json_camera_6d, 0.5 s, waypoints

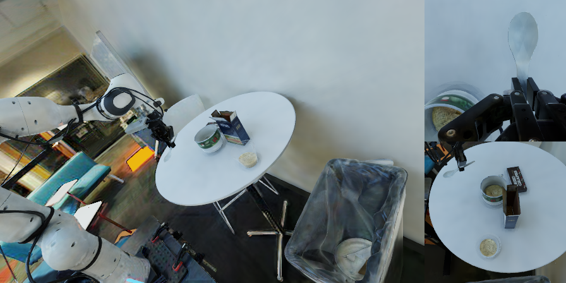R -182 16 918, 51 77 38, -76 19 62, 11. Camera 519, -50 -71 -50
{"arm": {"position": [-0.182, 0.016, 0.918], "rotation": [-0.412, 0.605, -0.682, -0.758, 0.188, 0.624], "gripper": 0.011}}

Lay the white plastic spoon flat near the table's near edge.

{"arm": {"position": [-0.208, 0.099, 0.947], "rotation": [-0.433, 0.406, -0.805, -0.804, 0.230, 0.548], "gripper": 0.000}}
